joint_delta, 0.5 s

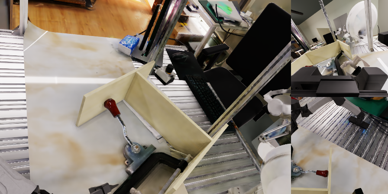R joints -44 145 110 29 -61 14, 551 -312 128, 95 30 -5, 26 -91 -33, 44. Camera 325 -509 765, 45 57 -68, 89 -30 34

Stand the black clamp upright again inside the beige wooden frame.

R539511592437519515501
